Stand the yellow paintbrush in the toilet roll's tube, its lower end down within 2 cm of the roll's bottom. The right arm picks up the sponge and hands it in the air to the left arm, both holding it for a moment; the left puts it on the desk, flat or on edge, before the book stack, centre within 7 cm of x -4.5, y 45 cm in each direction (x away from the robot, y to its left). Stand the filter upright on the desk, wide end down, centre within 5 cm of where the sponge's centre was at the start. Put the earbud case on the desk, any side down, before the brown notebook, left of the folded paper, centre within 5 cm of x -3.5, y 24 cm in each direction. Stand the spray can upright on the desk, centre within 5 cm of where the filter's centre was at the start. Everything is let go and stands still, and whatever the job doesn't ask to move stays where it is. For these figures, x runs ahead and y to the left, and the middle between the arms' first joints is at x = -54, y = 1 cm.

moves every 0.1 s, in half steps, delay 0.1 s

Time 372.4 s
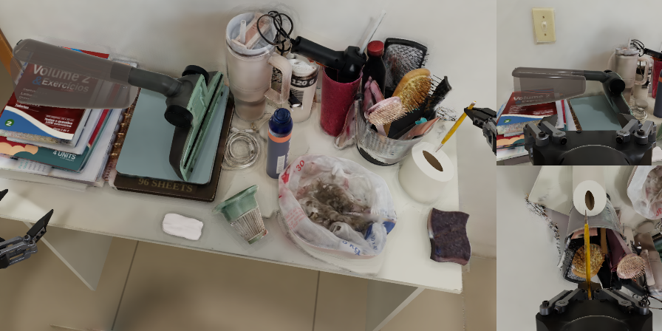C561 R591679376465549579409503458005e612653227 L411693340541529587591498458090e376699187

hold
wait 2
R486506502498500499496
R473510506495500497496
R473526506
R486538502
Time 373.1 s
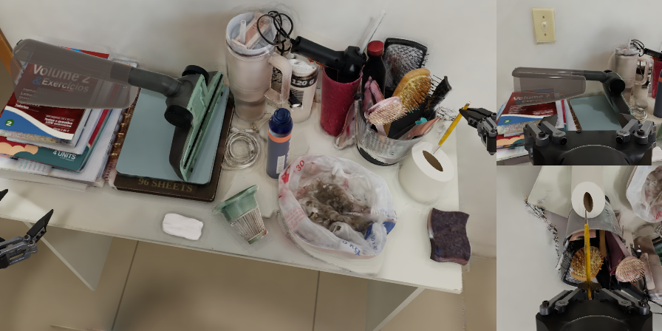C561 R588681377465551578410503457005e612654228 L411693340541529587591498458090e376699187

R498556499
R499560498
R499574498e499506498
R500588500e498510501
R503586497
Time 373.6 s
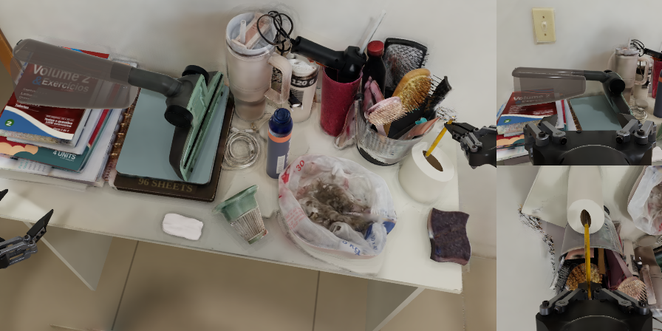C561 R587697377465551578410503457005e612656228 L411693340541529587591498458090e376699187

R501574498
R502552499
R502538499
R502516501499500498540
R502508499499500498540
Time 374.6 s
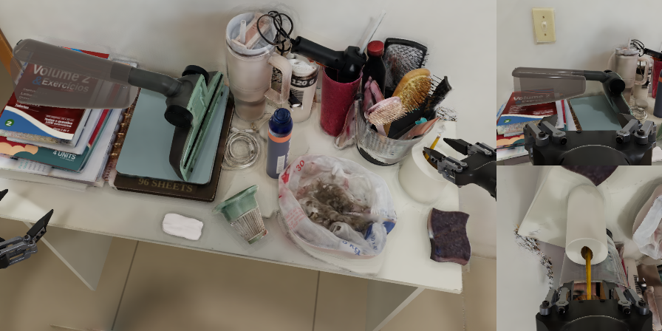C561 R588709377465552578410503457045e611658228 L411693340541529587591498458090e376699187

R507490483
R514478469
R530474441494508500500
R535476423487514498500
R536510420471526494517
R529542429459538496517
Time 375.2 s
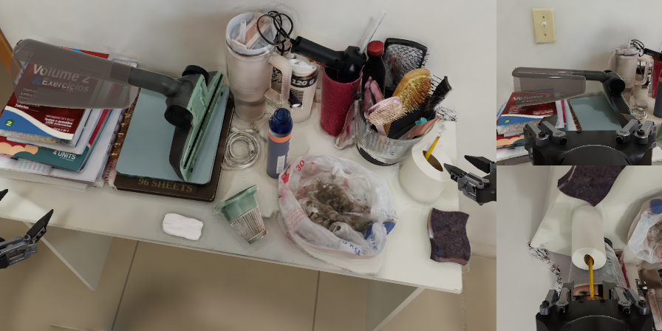C561 R597707361476562574405501469049e614651218 L411693340541529587591498458090e376699187

R510556430453540496524
R507556427452540494515
R506556429454538493521
R518566415445546492514e488362571
R524558420449542490513e485386567
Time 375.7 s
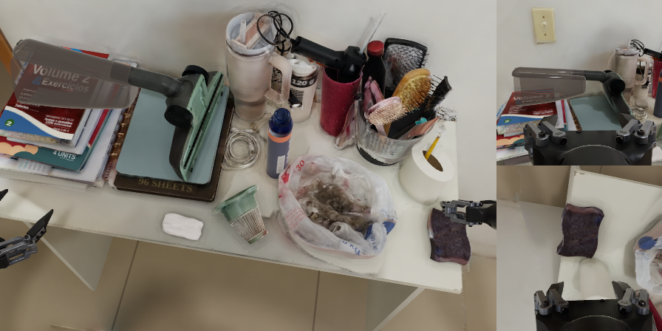C561 R597721347496586551400495500083e614640221 L411693340541529587591498458090e376699187

R531542430459536489507e483414555
R529514464481518491500
R513500494497504497500
R502496501
R501498502
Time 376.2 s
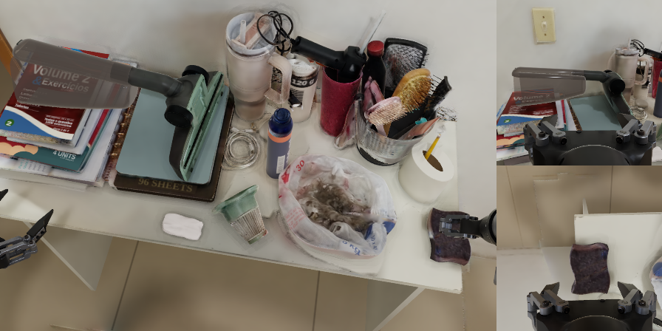C561 R601727339507593535401502516089e612628230 L411693340541529587591498458090e376699187

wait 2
R495518512500498500500
R488536522501494502500
R492566528
R502584529e482504564
R504574520e481500556
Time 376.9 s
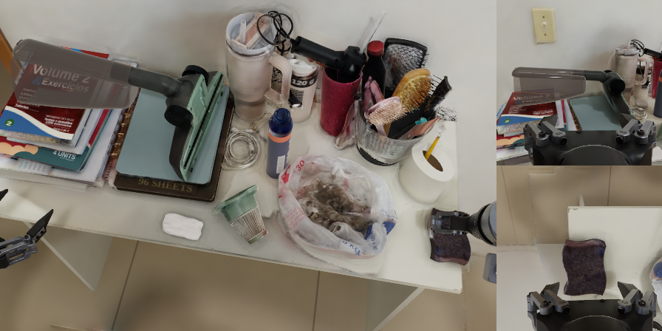C561 R598737345505593536401500513089e610629236 L411693340541529587591498458090e376699187

R509550510
R508522506499500498460
R504510501499500498460
R500502500500500500460e494488508
R499502498500500500460e494488508
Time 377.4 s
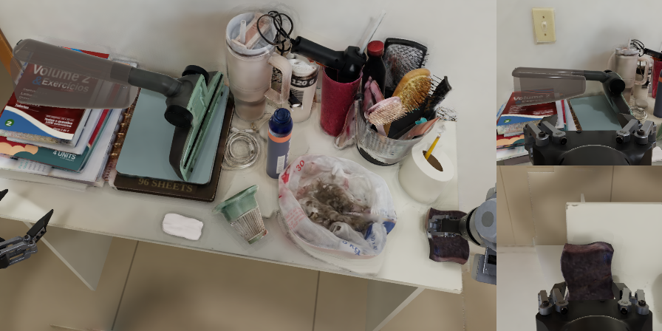C561 R600743346506593536401501513068e608629243 L411693340541529587591498458090e376699187

R499500498498500501460
R498502501498500501460
R500502500
hold
hold
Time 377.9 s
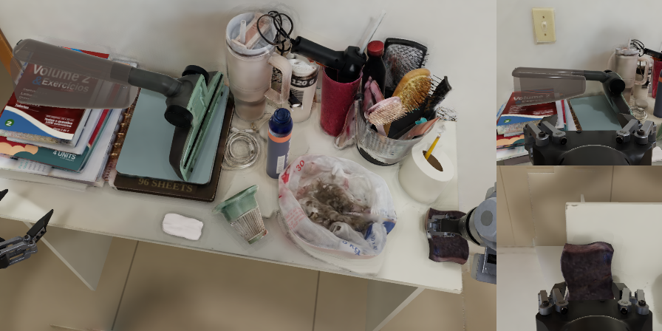C561 R600744346506593535401501513068e607628244 L411693340541529587591498458090e376699187

hold
hold
hold
R498482501 L516502499499506502500
R498464501 L534504500499512504500
R473436494496518507490 L565508501497522511500e432458531
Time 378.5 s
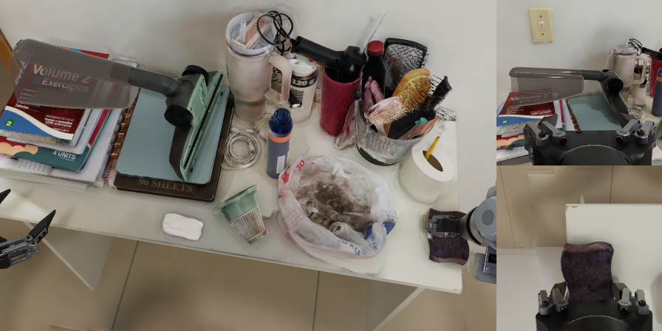C561 R599741346506594535401501513068e607626243 L414693340544530585589499454090e372697191

R446420487493536517490 L586510501496530514500e411442550
R419414495493542519490e487454506 L608516497494534516500
R413422497493544517490e482454518 L618518498494534516500
R404440506495542510490 L619512500496530514500e426450606
R398454516498542507490 L613510501498526513500e428438614
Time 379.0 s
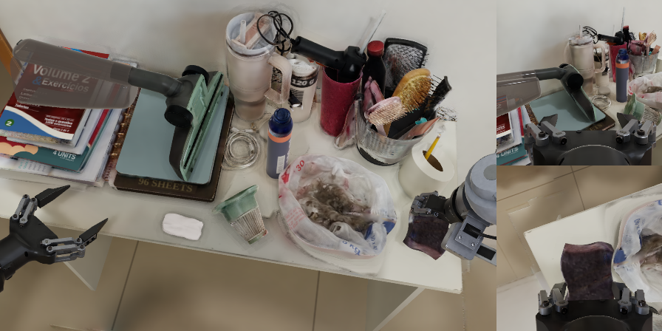C561 R581723344504596526415489552068e604618246 L440696341560539570574508433090e356688209

R391466518499532502490 L614514497497524511500
R396472521502526499490 L616512496498520509500
R385476522502522499490e462504562 L625512498498516509500e485470644
R375478523501520502490e456510570 L633512497498514507500e514502648
R363480523499518504490 L633514497498514509500
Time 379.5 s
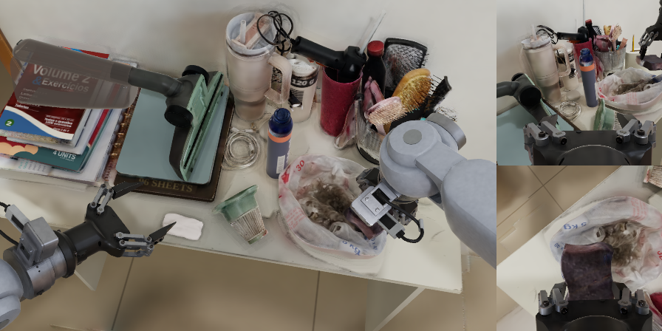C561 R552716349509597525432487573068e593613261 L469700341566546560562512422090e349680241

R366478526501516502490 L635510499499512504500
R376480525500512500490 L628506501501510504500
R384482523500512500490 L616512498499508504500e556478636
R417486517501510502490 L585510499499506504500
R445490512 L556506500501504504500
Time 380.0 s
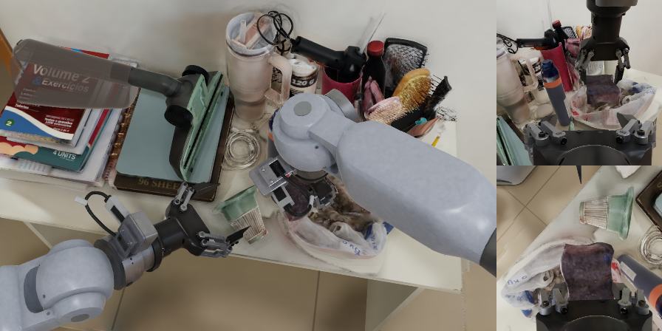C561 R524711354510597524441487580068e579612276 L497702341568549555556513418090e360683270

R481496506 L525504501
R490498503 L508502500e502490512
Le497490503
L497502503
L499502502
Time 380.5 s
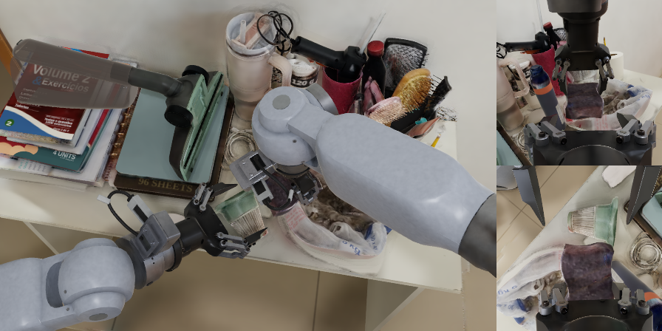C561 R519710355510597524442486580068e575612279 L502702341568549554555514418090e365683277

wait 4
L514510511499498498500
L527520521499494498500
L541532533e541508540
L552538541e546500549
L539530538
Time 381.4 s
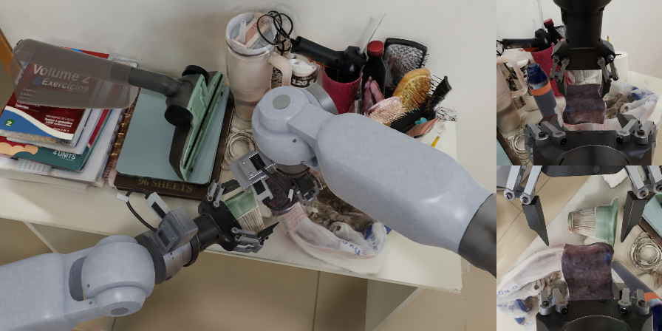C561 R519711355510597524442486581068e575612279 L508706346567549556558513419090e370685281

L529522527
L512510513500498500460e510486520
L506504505500498500460e500482515
L500500500500500500460
L501500498500500500460
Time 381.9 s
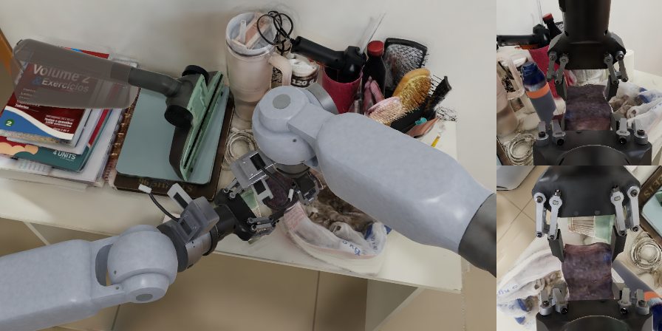C561 R520711355510597524443486581068e575612279 L513710351566549557558514420064e375683287

L501500498500500500460
L501500498500500500460
hold
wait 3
R499500498500500500523
R499500498500500500523
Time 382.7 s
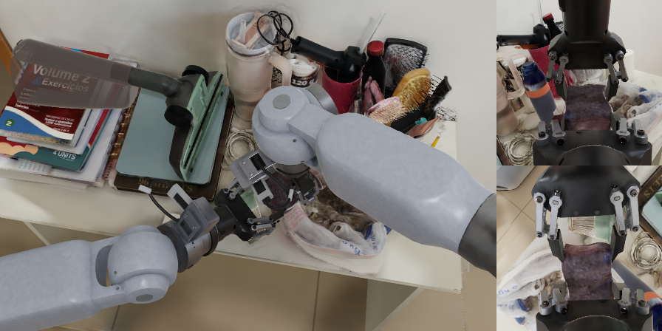C561 R519711355510597524442486581069e575612279 L513710350566549557559514420064e375683287

R499500498500500500519 Le492470515
R503498503500502500506e491484498 Le489460520
R502490499e491476497 L483494499
R504480499 L474492489
R500474494 L438496494501492496490
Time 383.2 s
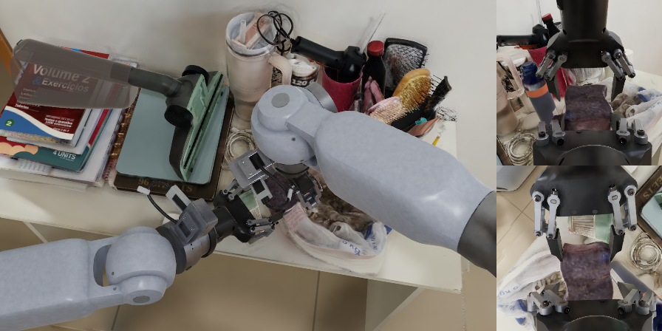C561 R519709355510597524443486581089e574610278 L511710349566549557558514420064e370677286

R497472490501504502500 L408500499502486493490e425452452
R495480489503512510500 L379510501502482493490e411442433
R492494486505518515500 L372510497502482493490
R488508483505526524500e535508477 L369516496502480493490
R483520480507532529500e544522474 L370512498502480493490
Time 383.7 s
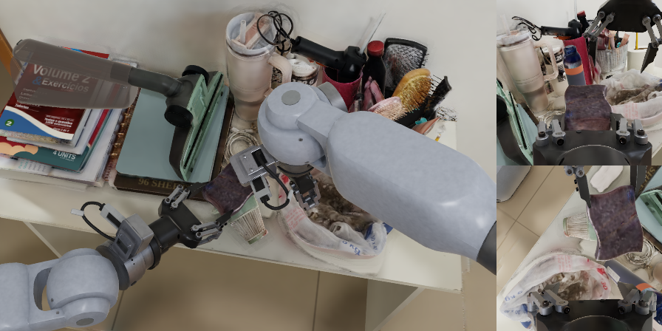C561 R517705352502596526456477587089e579610274 L482710350560542568570513430064e353666270

R488526481507534529500 L368514498502478493490
R483530478507534531500 L364514499503476491490e450430417
R481528479507534531500 L361516498503476491490e460426422
R482528474505532530500 L358516501503474491490
R480526475504530528500e523494472 L355514504505472490490
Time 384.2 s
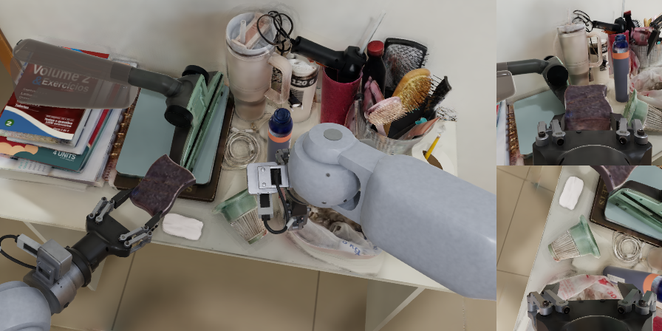C561 R514710349488593535490464593089e590619268 L453712350551535579581510443064e341650252

R480526475506530527500e509466474 L345520505505470490490
R491524478507530523500 L334530504503466491490
R492526473505530524500 L330534503502466491490
R488526474506530525500e525528478 L350542502498468494490
R486528473504530526500 L366546501496470495490
